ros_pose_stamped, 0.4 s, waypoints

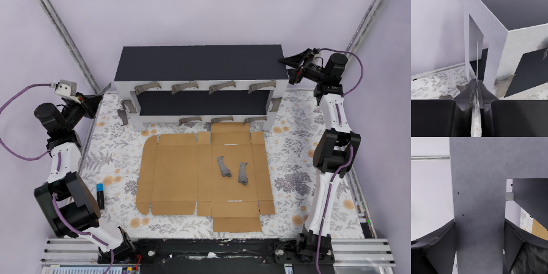R 614 -261 305, 59 81 1, 0 1 -100, 50. L 477 408 303, 93 -38 0, -38 -92 6, 2. Camera -113 9 977, 52 2 -85, 0 -100 -2
right_pose: {position: {x: 0.6140, y: -0.2614, z: 0.3050}, orientation: {x: -0.670, y: 0.217, z: -0.219, w: 0.675}}
right_gripper: {position: 0.0500}
left_pose: {position: {x: 0.4773, y: 0.4080, z: 0.3031}, orientation: {x: 0.696, y: -0.116, z: 0.691, w: 0.156}}
left_gripper: {position: 0.0018}

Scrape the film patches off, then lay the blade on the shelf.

right_pose: {position: {x: 0.6131, y: -0.2607, z: 0.3010}, orientation: {x: -0.673, y: 0.214, z: -0.213, w: 0.675}}
right_gripper: {position: 0.0083}
left_pose: {position: {x: 0.4303, y: 0.4032, z: 0.3080}, orientation: {x: 0.654, y: -0.260, z: 0.702, w: 0.114}}
left_gripper: {position: 0.0000}
